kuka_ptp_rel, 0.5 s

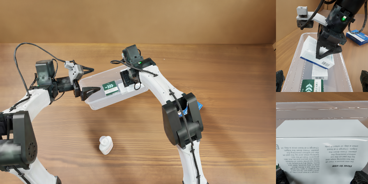R joints 26 128 107 -42 2 4, 488 -20 83, 40 16 -90, 36 -93 0, 66. L joints 4 106 64 0 70 39, 424 132 174, 35 -91 -23, -93 -36 2, 92. Camera -17 -37 903, 47 -1 -88, 0 -100 1

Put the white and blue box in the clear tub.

R: PTP_REL {A1 -0.01, A2 0.10, A3 0.15, A4 -0.17, A5 0.00, A6 0.00}
R: GRIP(61.7)
L: GRIP(92.5)
